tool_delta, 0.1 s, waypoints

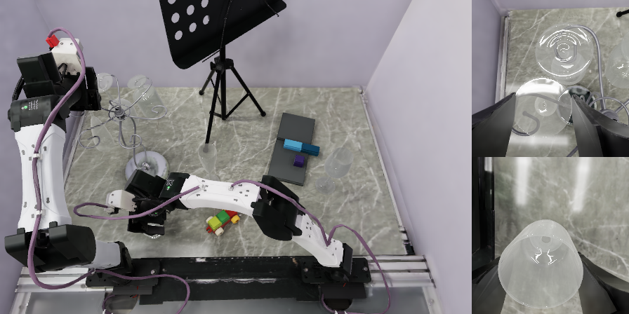R -238 881 310, -59 81 -8, -13 1 99, 67. L -374 599 545, -6 52 85, 100 7 3, 63. Camera 966, 2 85 52, 100 -2 0

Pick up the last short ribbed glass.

R511500483500500500482 L511484500499503502484
